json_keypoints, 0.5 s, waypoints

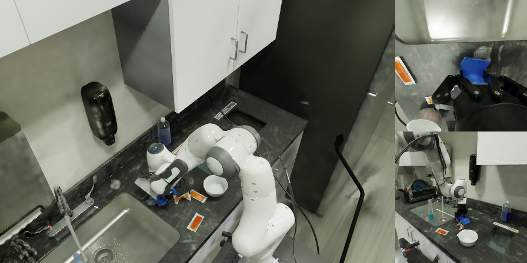R 527 -49 12, 0 0 -100, 99 -13 0, 60. Camera -178 678 1419, 41 -59 -70, -82 -57 0
{"arm": {"points": [527.1, -48.8, 132.4, 487.0, -44.1, 12.5, 566.4, -54.5, 12.3]}}

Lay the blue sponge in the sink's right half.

{"arm": {"points": [527.5, -9.4, 194.5, 511.6, -10.5, 73.9, 550.7, -14.9, 75.2]}}
